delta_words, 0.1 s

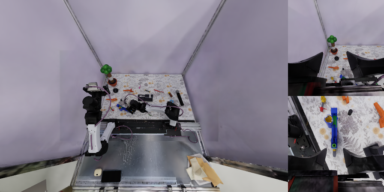R -146 874 341, -70 65 29, 41 3 91, 64. L -335 525 394, -13 -12 98, 99 6 13, 88. Camera 972, 0 87 50, 100 0 0

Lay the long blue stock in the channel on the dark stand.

R left 9 down 3 away 2 tipaway 2 tipleft 1 close 1 L right 0
